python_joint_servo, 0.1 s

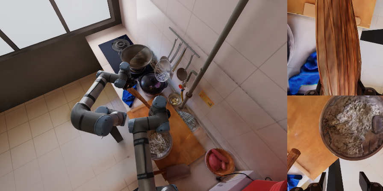R joints -23 -88 -93 -88 97 111, 287 54 381, -10 6 -99, -70 -71 3, 56. L joints -46 -66 -131 -74 90 122, 309 462 239, -1 0 -100, -98 -19 1, 54. Camera 58 -215 1419, 25 40 -88, 85 -52 0
right.servo_j([-0.410, -1.542, -1.625, -1.527, 1.690, 1.940])
right.gripper.move(0.056)
left.servo_j([-0.808, -1.145, -2.278, -1.292, 1.575, 2.135])
left.gripper.move(0.054)

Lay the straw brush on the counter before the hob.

right.servo_j([-0.410, -1.542, -1.624, -1.527, 1.690, 1.940])
left.servo_j([-0.667, -1.377, -2.107, -1.226, 1.568, 2.326])
left.gripper.move(0.014)
